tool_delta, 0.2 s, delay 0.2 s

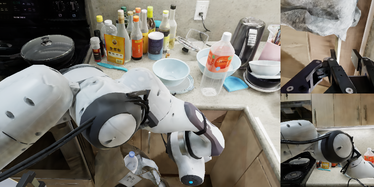R 244 727 595, 22 25 94, 0 -97 26, 34. Camera 655, 0 68 73, 100 0 0

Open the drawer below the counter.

R496495538501499501499
